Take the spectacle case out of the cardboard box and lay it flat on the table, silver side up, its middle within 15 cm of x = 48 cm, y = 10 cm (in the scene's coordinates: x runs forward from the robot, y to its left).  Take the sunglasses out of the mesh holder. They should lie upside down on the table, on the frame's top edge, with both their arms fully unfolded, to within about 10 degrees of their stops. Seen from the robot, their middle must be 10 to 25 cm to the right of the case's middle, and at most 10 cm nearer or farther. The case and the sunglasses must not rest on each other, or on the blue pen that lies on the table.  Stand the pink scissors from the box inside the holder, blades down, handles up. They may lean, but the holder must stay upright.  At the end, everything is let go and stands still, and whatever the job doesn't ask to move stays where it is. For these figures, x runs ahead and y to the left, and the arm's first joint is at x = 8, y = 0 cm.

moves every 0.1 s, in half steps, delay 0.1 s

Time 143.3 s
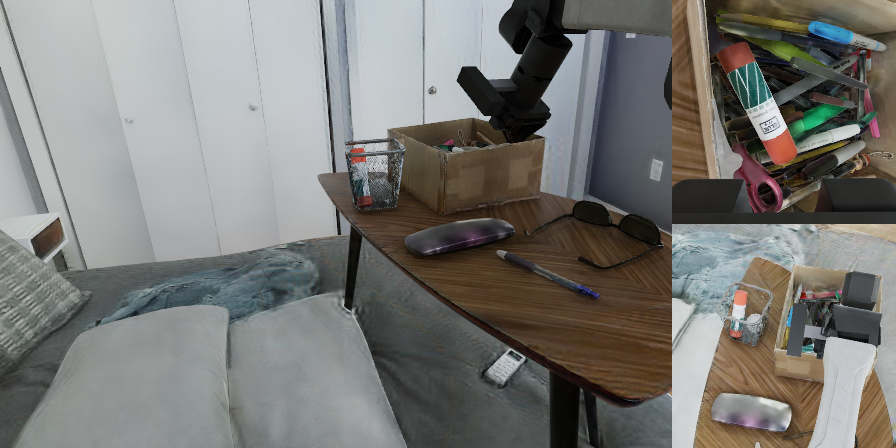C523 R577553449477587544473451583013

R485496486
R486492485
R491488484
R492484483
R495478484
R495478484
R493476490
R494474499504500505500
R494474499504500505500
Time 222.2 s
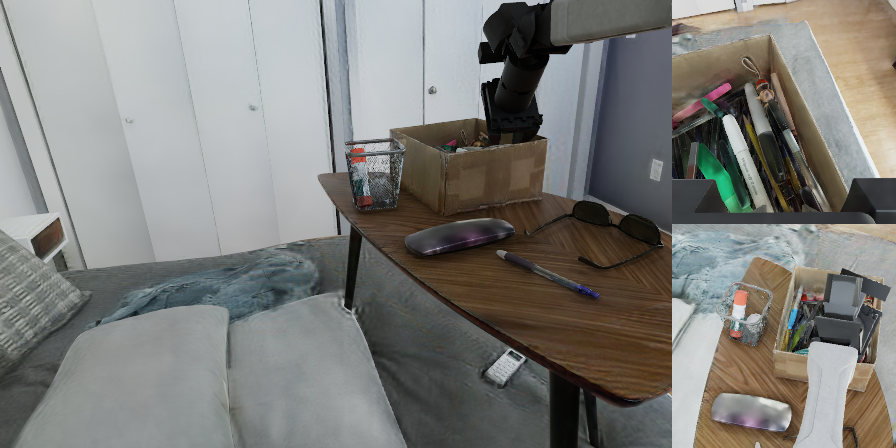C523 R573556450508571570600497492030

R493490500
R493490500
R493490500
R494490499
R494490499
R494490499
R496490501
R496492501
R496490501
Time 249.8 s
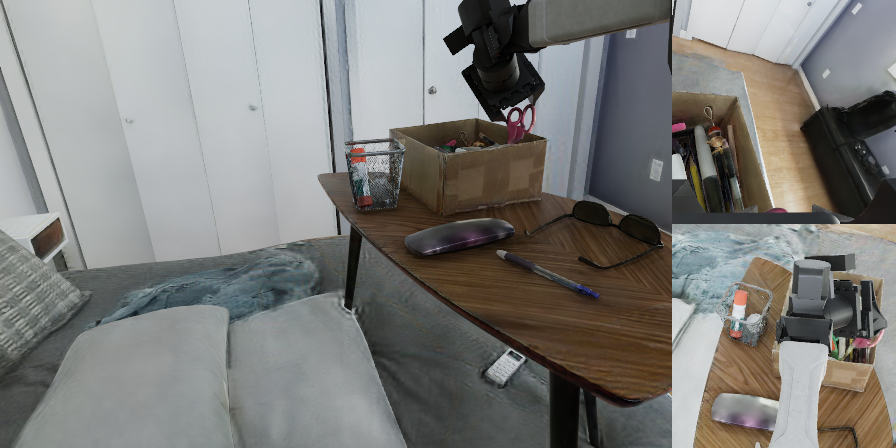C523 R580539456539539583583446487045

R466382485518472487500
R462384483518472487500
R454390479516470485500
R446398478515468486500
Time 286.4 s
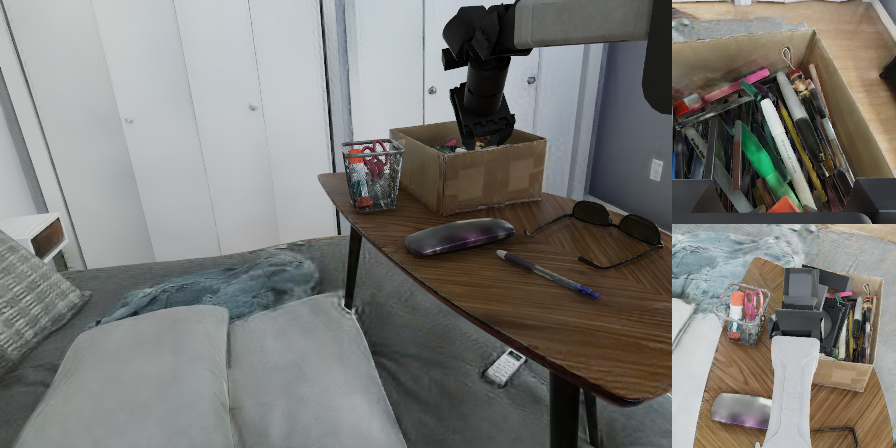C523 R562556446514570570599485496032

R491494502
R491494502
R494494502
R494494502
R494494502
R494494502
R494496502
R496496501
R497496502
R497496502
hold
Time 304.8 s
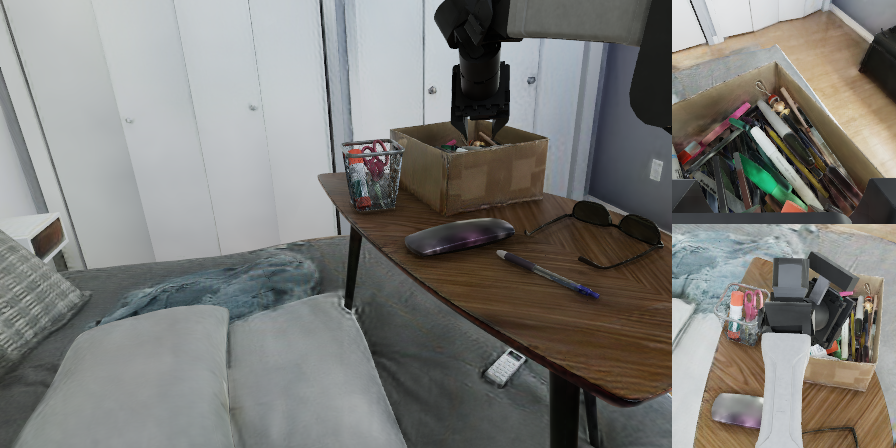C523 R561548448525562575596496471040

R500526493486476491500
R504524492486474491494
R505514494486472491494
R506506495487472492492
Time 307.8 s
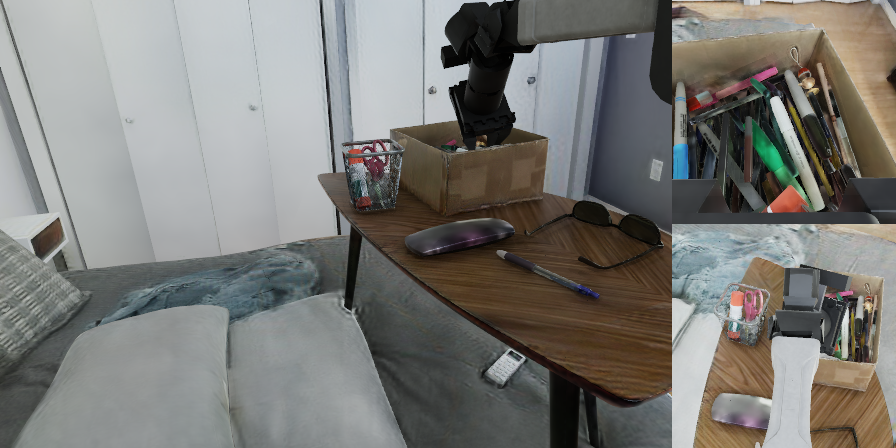C523 R561555445510571570599486500028

R499502498
R499504498
R499506498
R499508498
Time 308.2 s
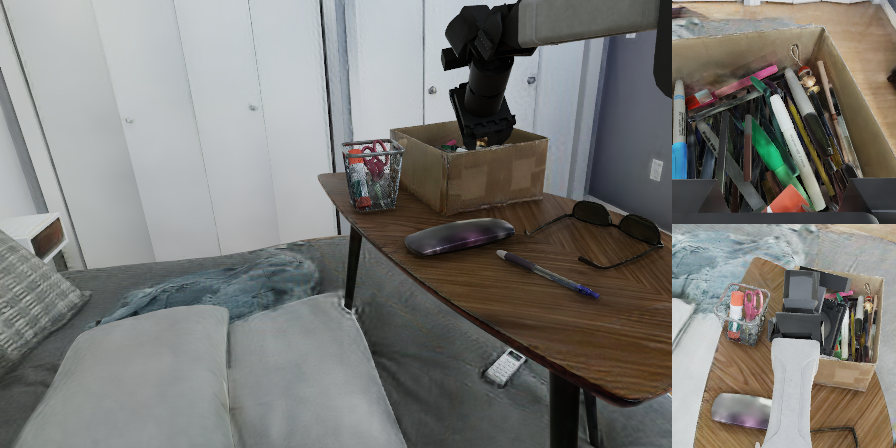C523 R561556445510570571599486500029

R500510497
R502510499
R504510499
R506510501
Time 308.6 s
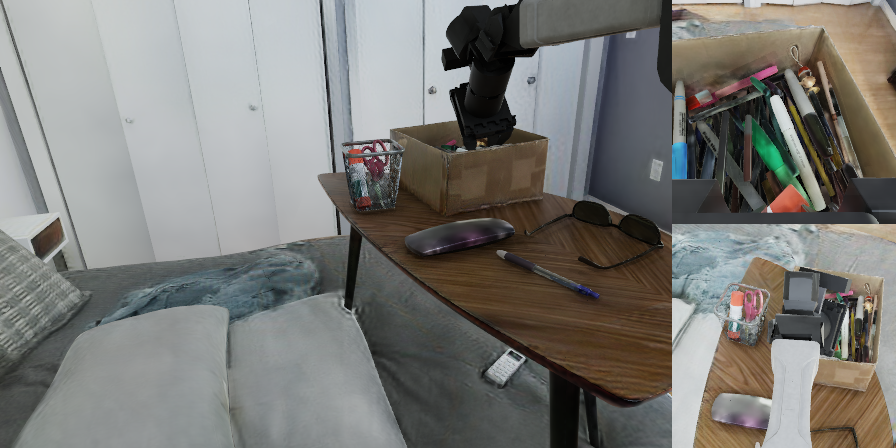C523 R561556445510570571599486500029

R508508501
R510508503
R512508503
R512508503
R515508504
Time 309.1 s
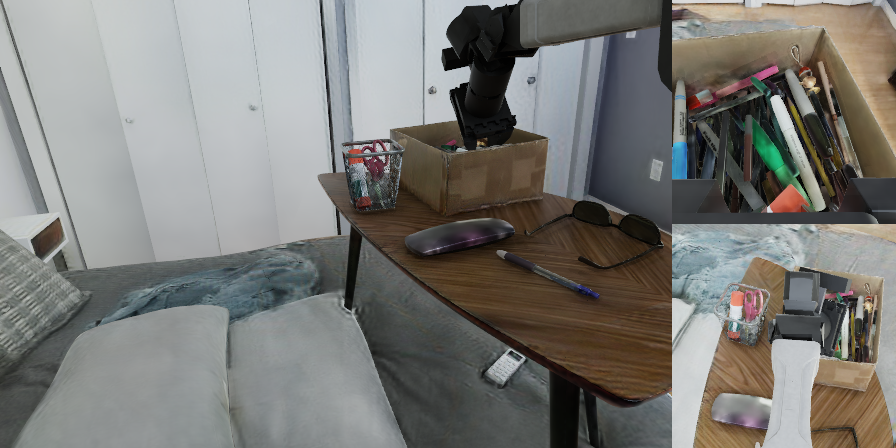C523 R561556445509570571599486500029

R518508504
R519508506
R522508506
R525508506
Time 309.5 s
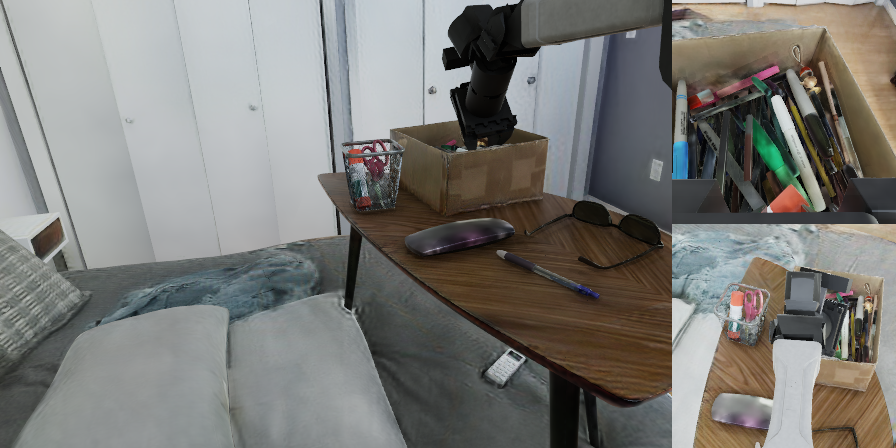C523 R561556445508570571599487501029

R526508508
R529508508
R529508508
R529508508
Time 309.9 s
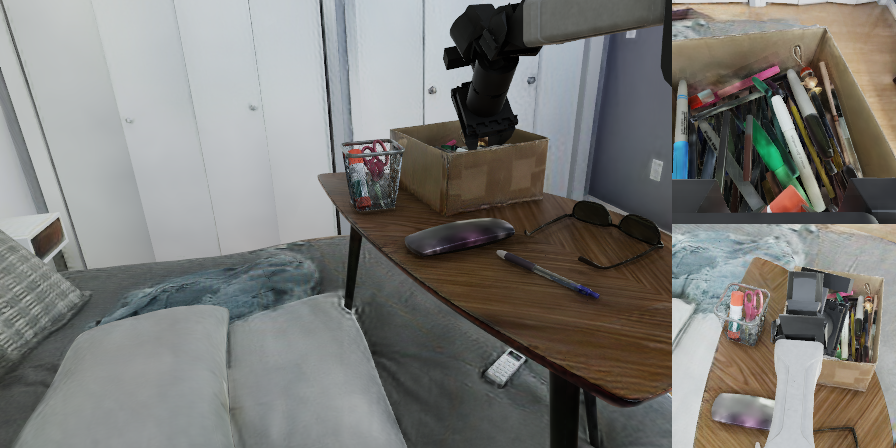C523 R561556445507570571599488502029

R528508507499504496500
R525508506499504496500
R520508503
R517508502
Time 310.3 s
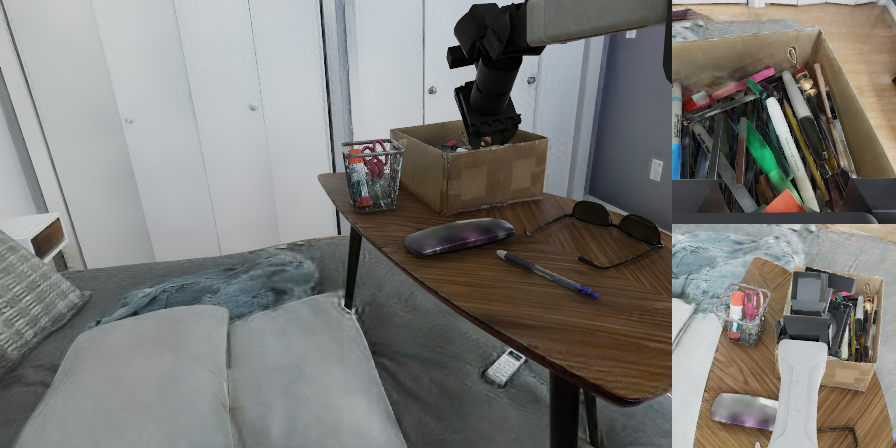C523 R563556446507570571599488502029

R517508502
R514508502
R514508502
R511508502
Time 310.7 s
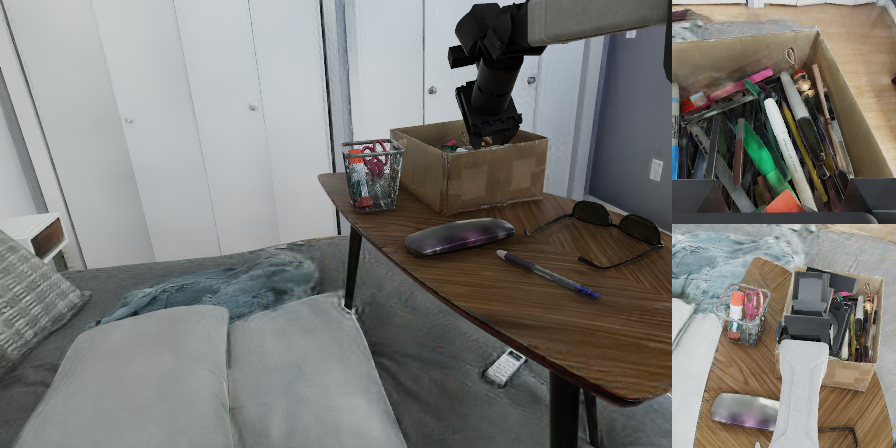C523 R563556446508570571599488502029

R510508500
R508508501
R506508501
R502508499
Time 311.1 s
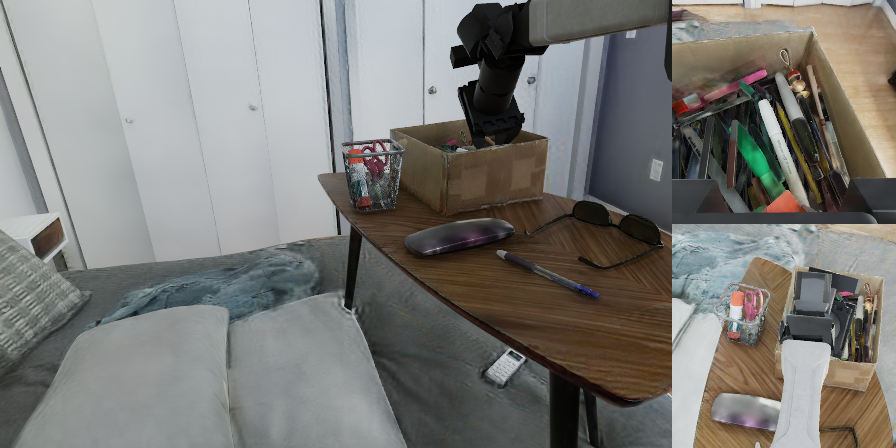C523 R565556447509570571599487500029

R496508498
R496508498
R496508498
R496508498
R496508498
R496508498
R496508498
R496508498
R496508498
R496506498
R496506498
R496506498
R496500498
R496494498
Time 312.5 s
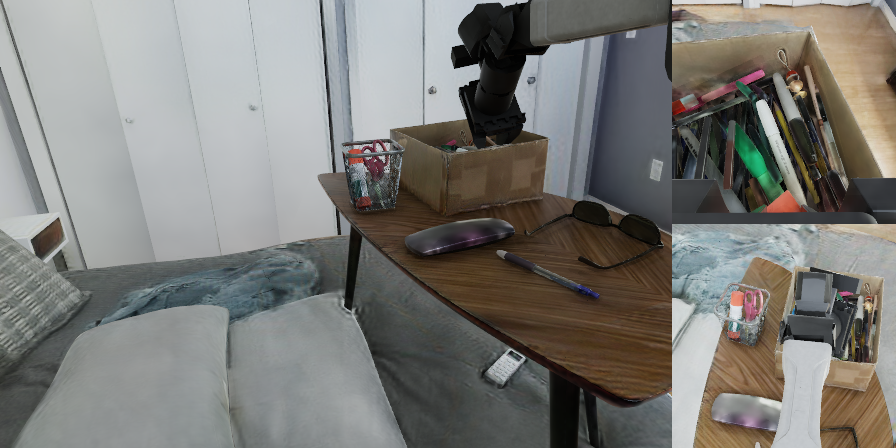C523 R565556447510570571599486500029

R496490498
R494484502
R491476504
R489466506506498505500
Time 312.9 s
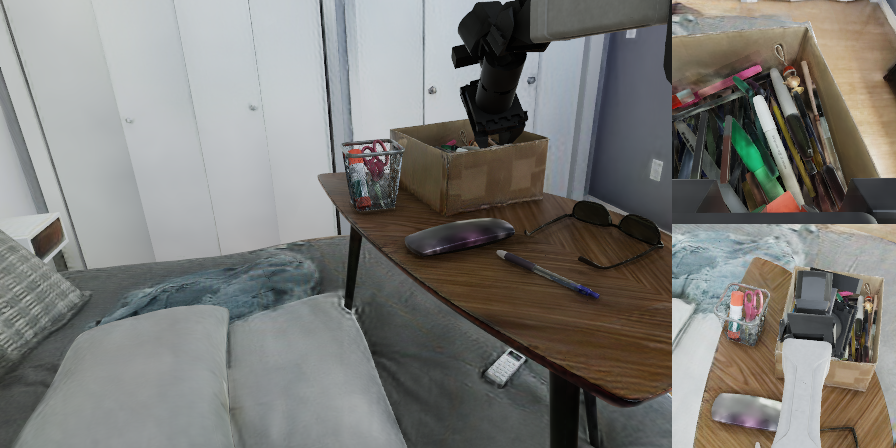C523 R566555445511571569599485500029

R489452506512496506506
R487438502513496508506
R489418488512490509512
R492392476512486513509
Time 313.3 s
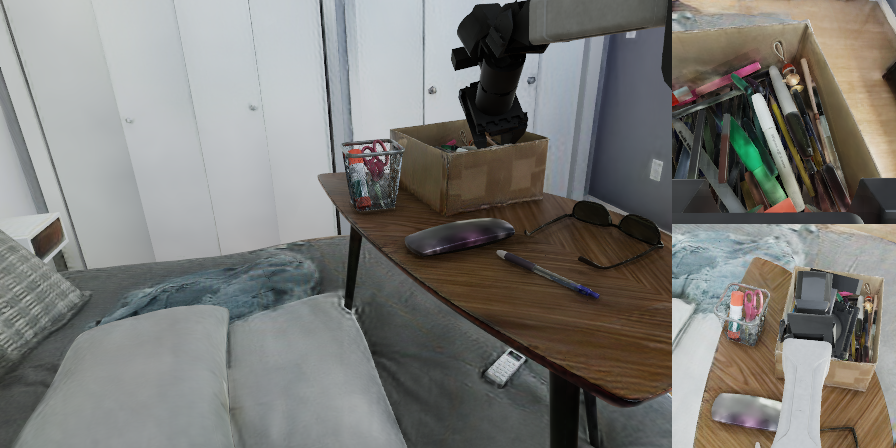C523 R567556445512572569599484500037

R494370462512482516516
R493356455514478519510
R498362444513478520512
R500380434509478518505
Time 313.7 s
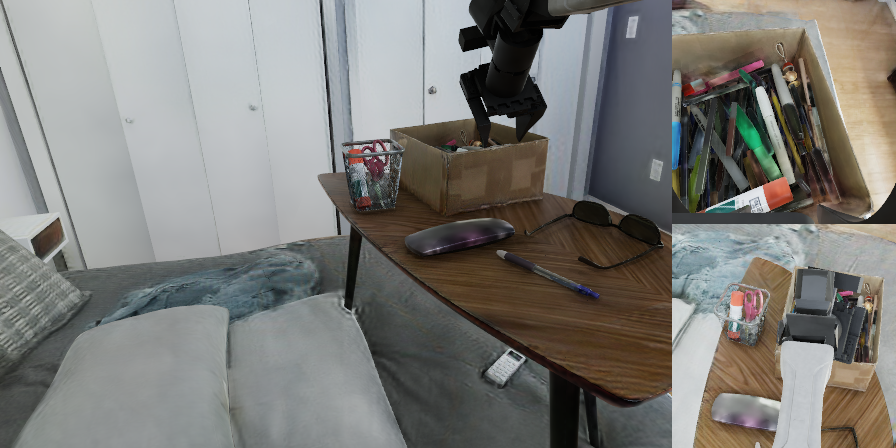C523 R568547438507573568599486506057

R497404447508480517500
R497422442506482515500
R502434430504482515500
R505436424502484513500
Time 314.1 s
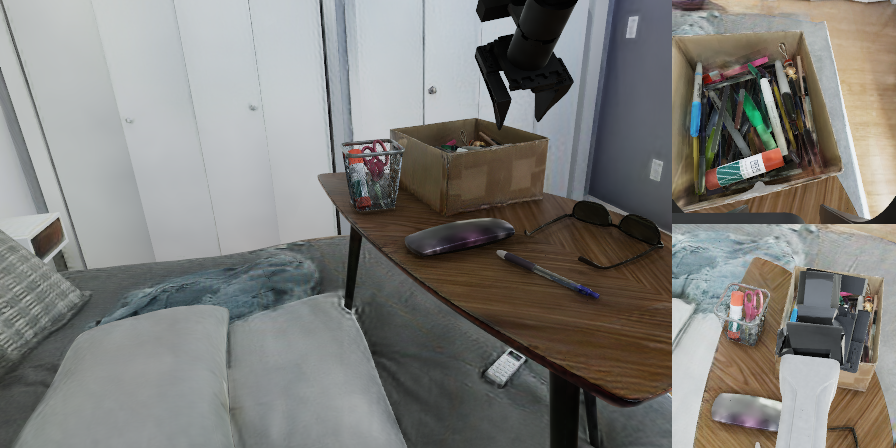C523 R570539428501574567599489512061

R506428425505484514506
R506424422506484515506
R509430416505484514500
R509436413502484513500
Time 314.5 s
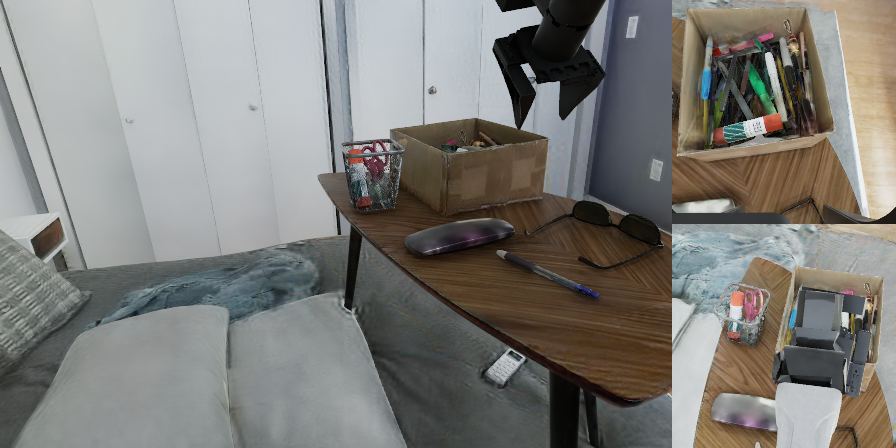C523 R574535415496577564598491517067

R509440413502484513500
R508444414502484513500
R509446413502484513505
R509446416502484513505
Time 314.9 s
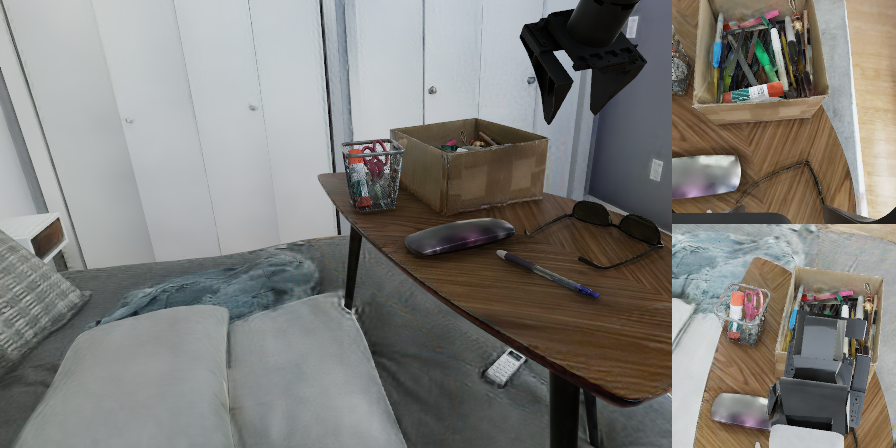C523 R578531401493579560597493522067

R505450424502486513500
R501454442505488514500
R498460451505488514500
R498466454504488512500
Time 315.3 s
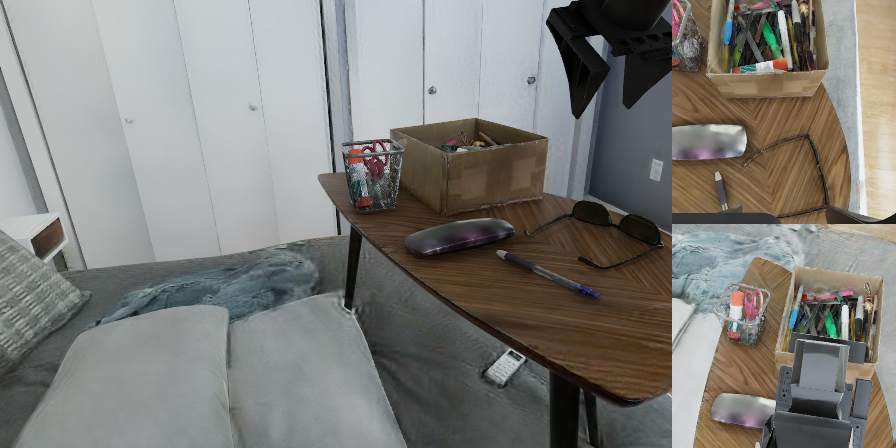C523 R581528390489581558597495525071

R496468458504490512500
R495466464506490511500
R494466469506492511500
R495468476507492510500
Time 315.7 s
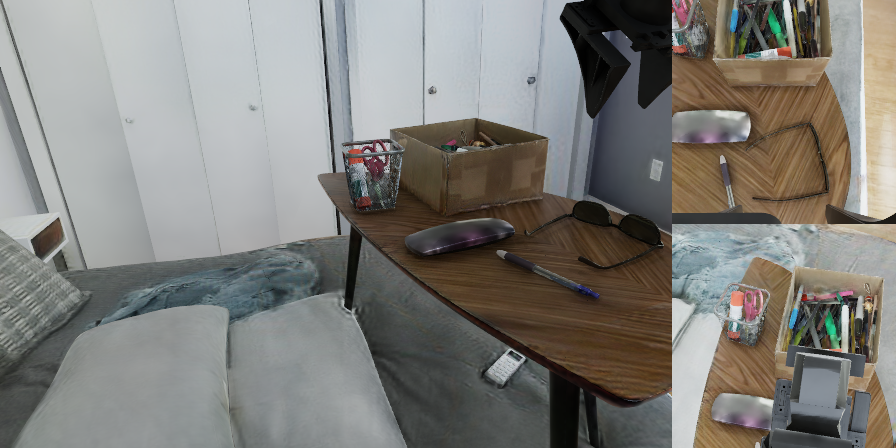C523 R582527384487582556596496528071

R494470479508492511500
R495472476507492510500
R495470474506492511500
R493470475506494511500
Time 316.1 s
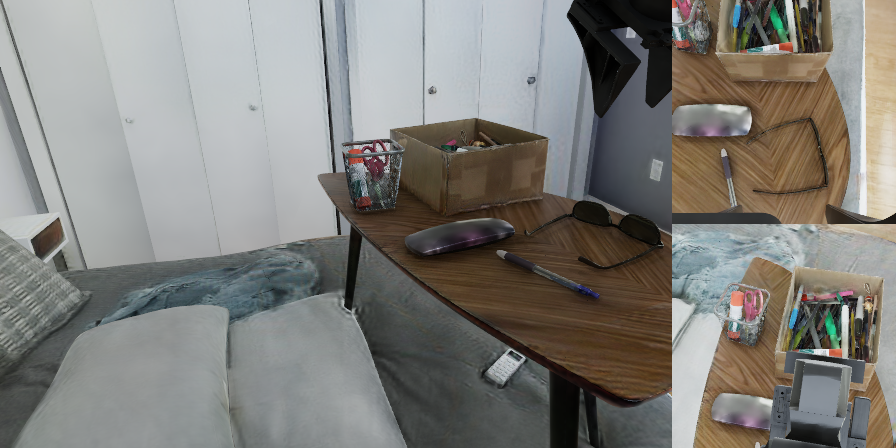C523 R583526382487582555596496529071

R491470482508494511500
R492472486508494511500
R492474489508494511500
R490474490507494510500
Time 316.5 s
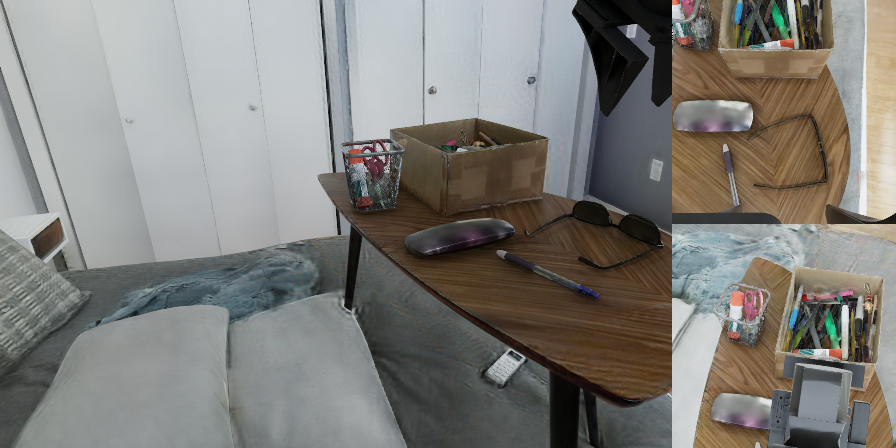C523 R583526380486583555595497530071

R490474490507494510500
R488474491508494511500
R491476492507496510500
R495486496505498506500
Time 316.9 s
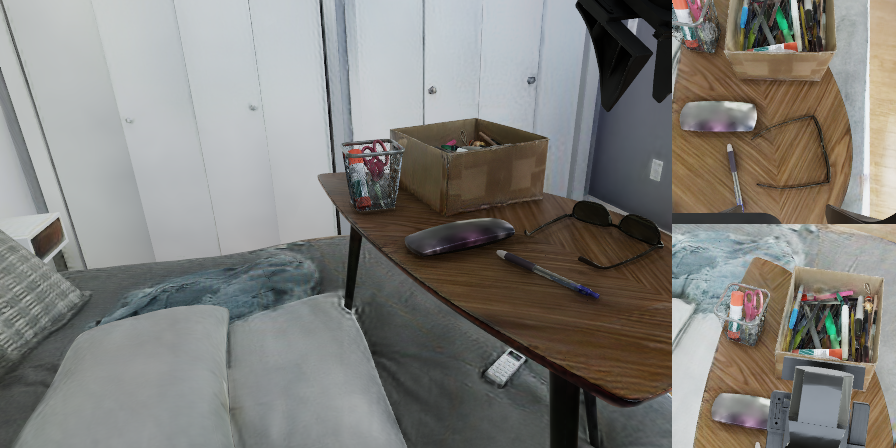C523 R582524379483581556595498531071

R496496501
R498502504
R498502504
hold
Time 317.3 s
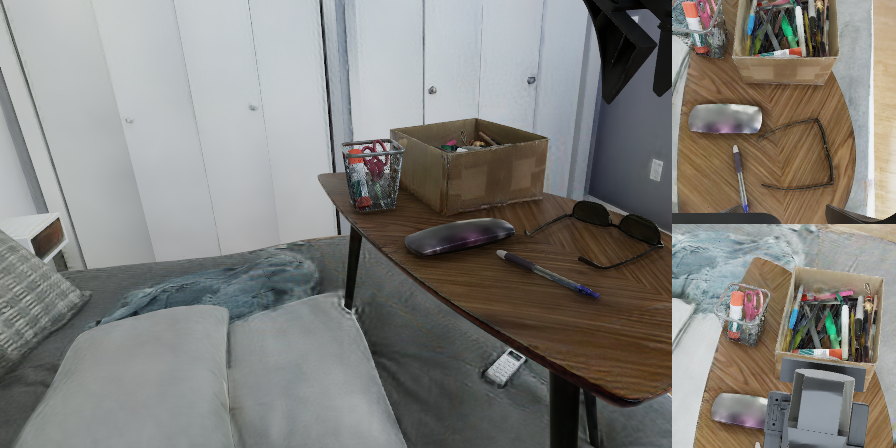C523 R582522378481580557595500532071

hold
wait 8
R496518521506500501492
R491534542510500503492
R490550553511500504479
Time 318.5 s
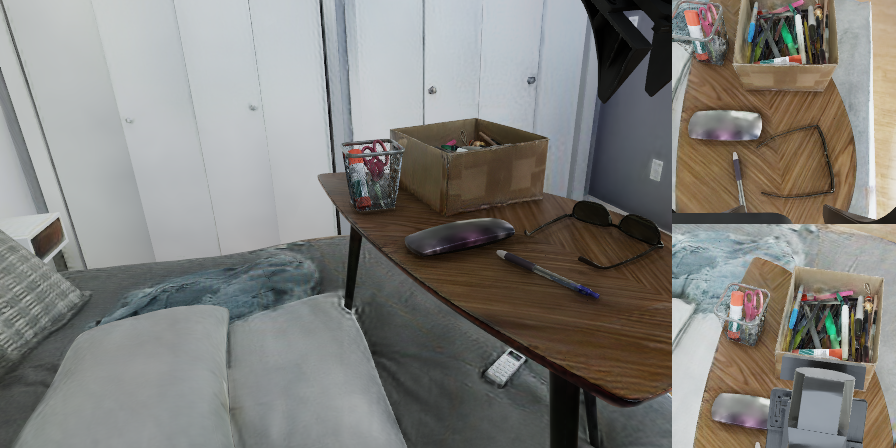C523 R581523382480577560595500532063

R489558556511500504485
R494560555510500503491
R491560554510500503490
R491558557511498504480
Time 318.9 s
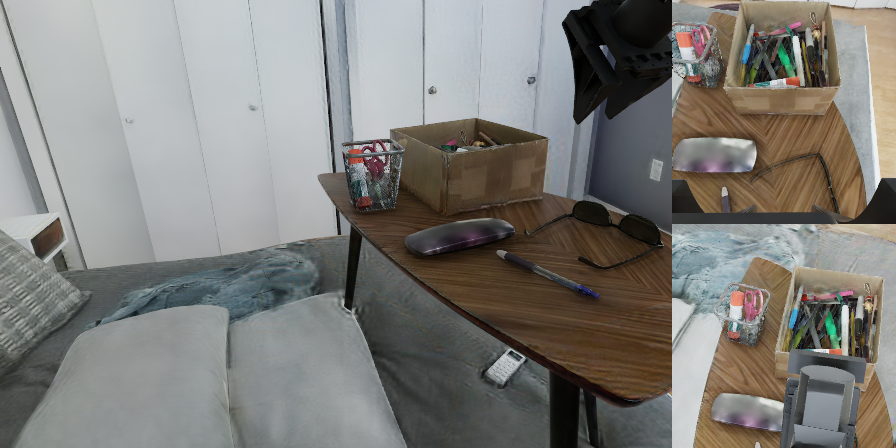C523 R578531393478570568595500531040

R491558554511498504494
R491560554511498504490
R488562554512498503481
R489558548511496504494
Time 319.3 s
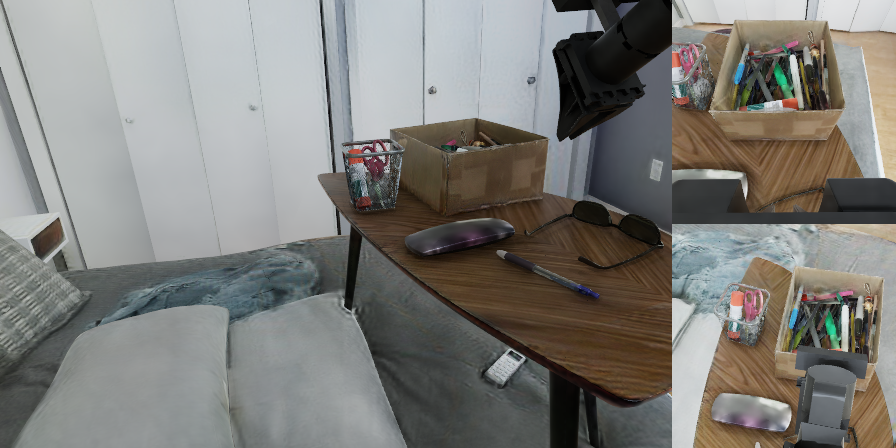C523 R576539404476561576595500530009

R492562546507496502496
R490564550507498502490
R494548532
R494548522
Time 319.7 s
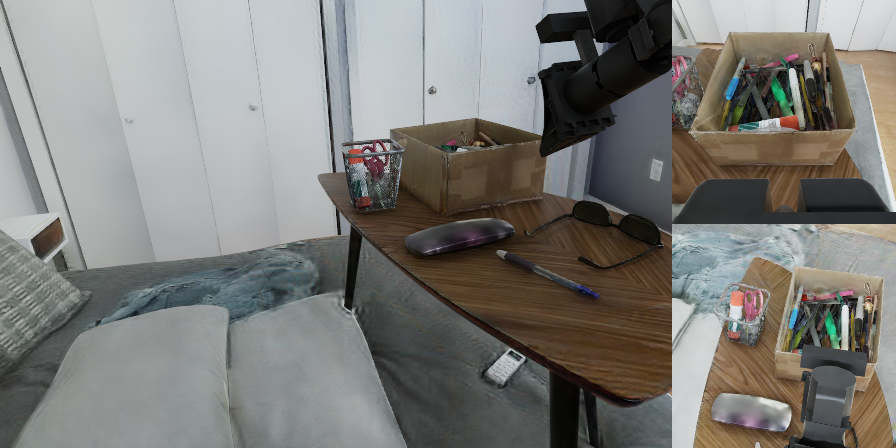C523 R574548414474554580595500530000

R492542526
R491542534
R489540538
R487526542
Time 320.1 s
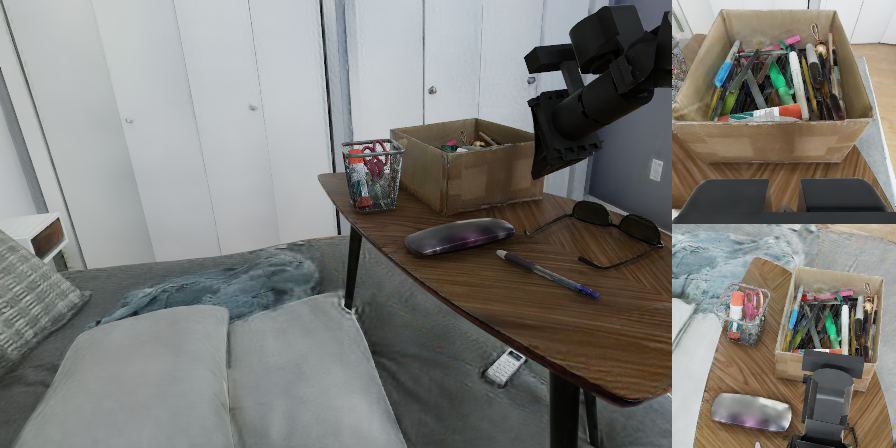C523 R573558417475557579595500530000

R485514549506498501500
R484512552507498502500
R483514553507496502500
R483518548506498501500
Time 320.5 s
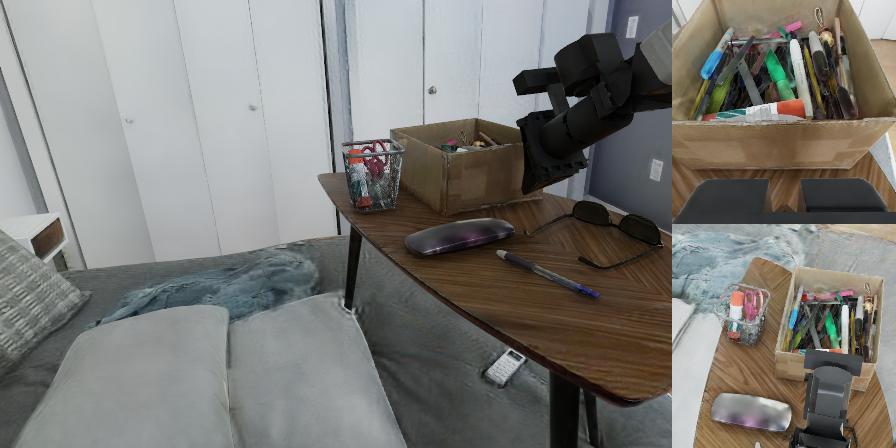C523 R571565422475557578595500530000

R484514542
R486506538
R487492535506498501500
R487482532506498501500
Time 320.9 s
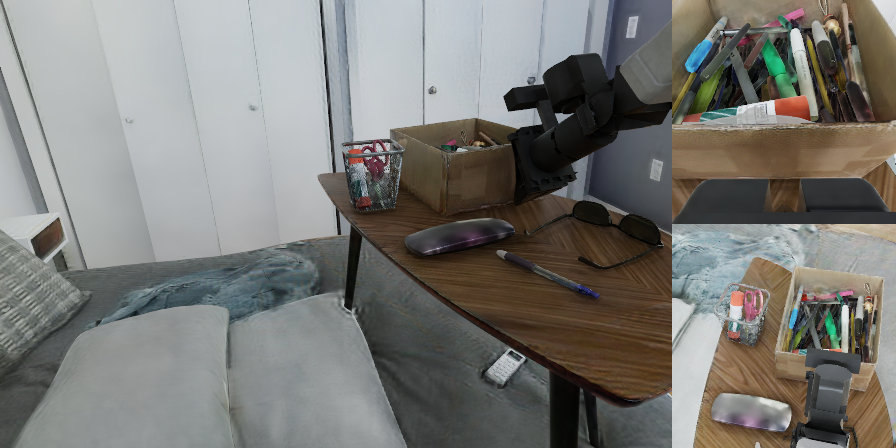C523 R570571425475558578595500530000

R487478530507498502500
R488482527506498501500
R490488523
R488488524
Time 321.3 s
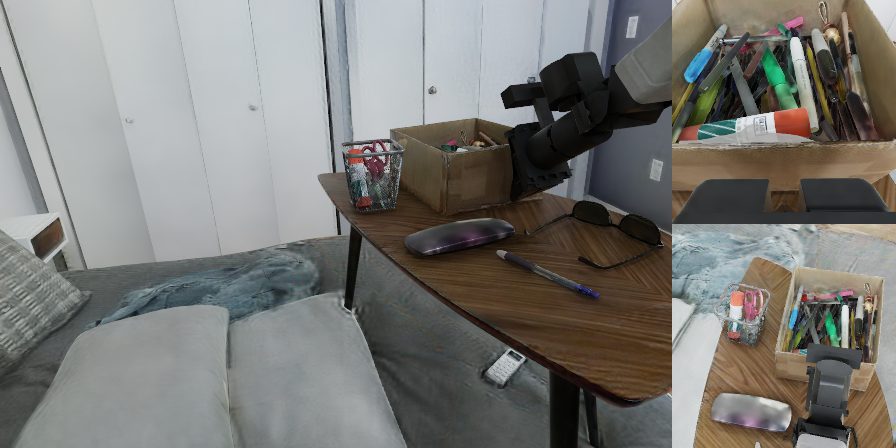C523 R570570428475556579595500530000

R488488524
R488488524
R490488523
R489490521
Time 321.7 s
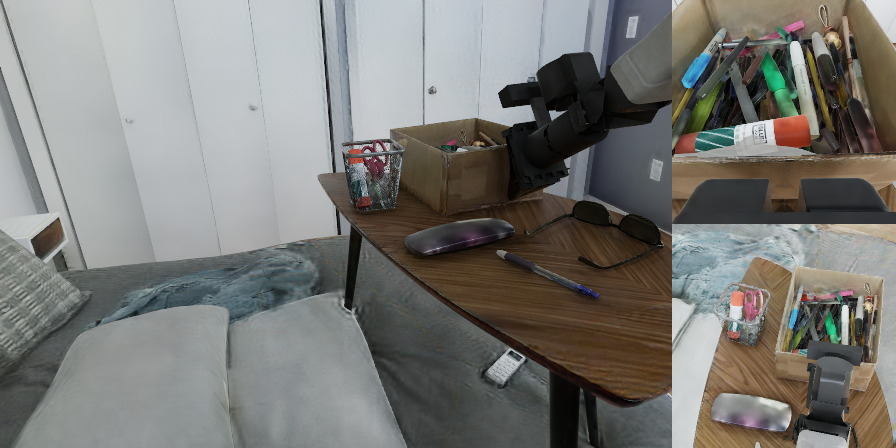C523 R569570429475556579595500530000

R489488521
R490490523
R488488524
R488490524
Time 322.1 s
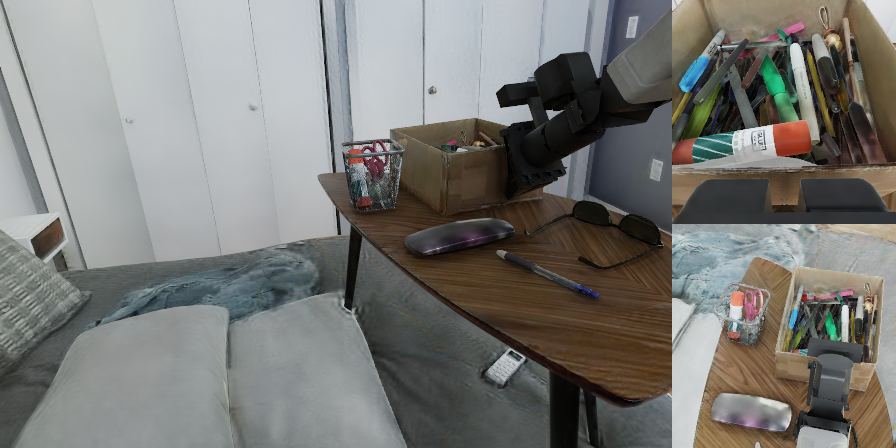C523 R569570431475556579595500530000

R489490518
R490490517
R490490517
R490490517
R490490517
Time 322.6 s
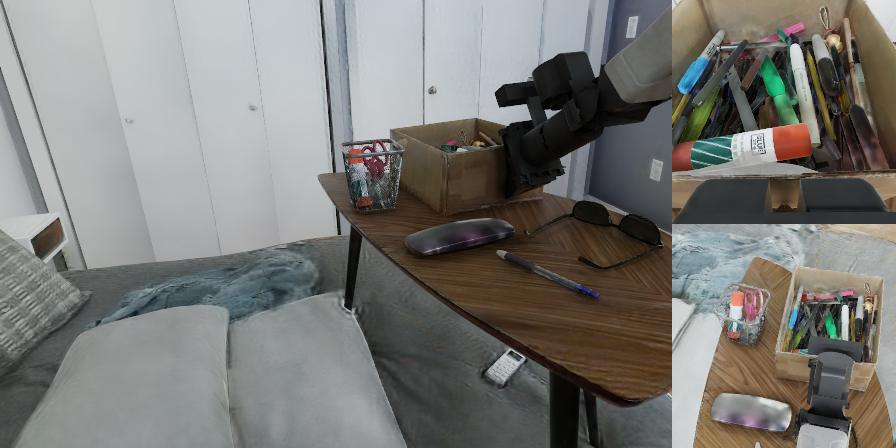C523 R569570431475556579595500530000

R491490514
R493490510
R494490509
R496490508
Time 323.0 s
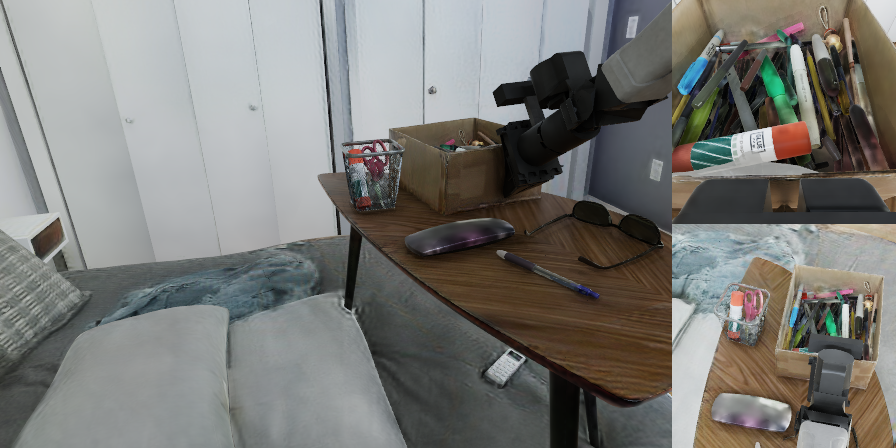C523 R568570433475556579595500530000

R498492507
R498492504
R498492504
R498492504
R501482492
R506472481
R510458467503498500514
R514442452503498500507
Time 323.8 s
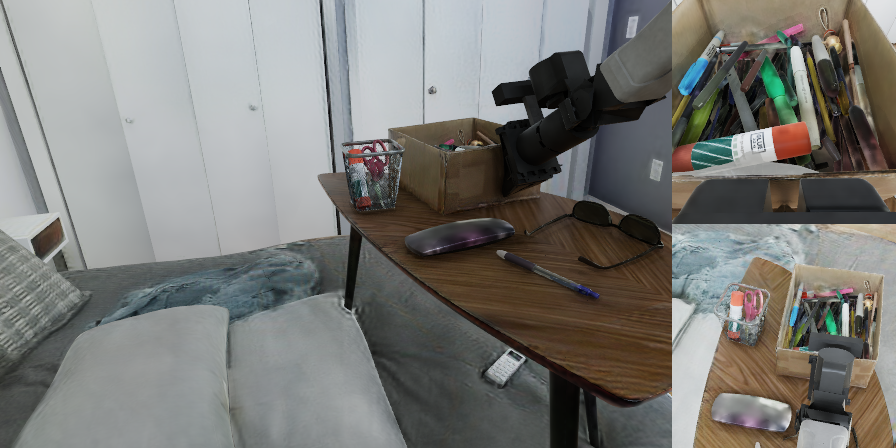C523 R568569433475556579595500531001

R518418431501498502514
R520406417
R521404409500498500521
R522408403500500500510
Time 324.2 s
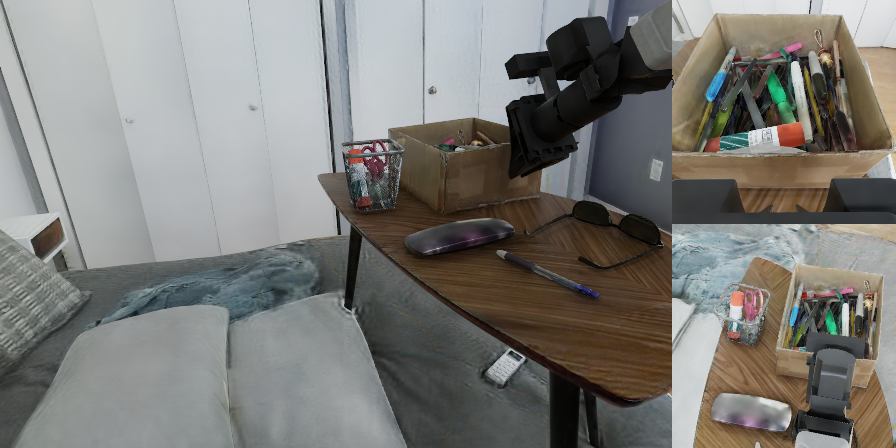C523 R570557425474555579595500531020

R526418392490500497519
R529426385481500494510
R531430381477500493518
R530424384477500493510
